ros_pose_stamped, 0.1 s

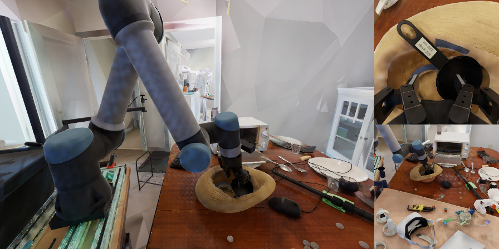R 539 -4 92, 24 17 -95, 30 -95 -10, 58. Camera 230 -480 492, 23 93 -27, 97 -26 -5
pose: {position: {x: 0.5395, y: -0.0044, z: 0.0925}, orientation: {x: -0.978, y: -0.142, z: -0.135, w: 0.068}}
gripper: {position: 0.0576}

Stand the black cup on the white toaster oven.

pose: {position: {x: 0.5395, y: -0.0046, z: 0.0925}, orientation: {x: -0.978, y: -0.142, z: -0.135, w: 0.069}}
gripper: {position: 0.0177}
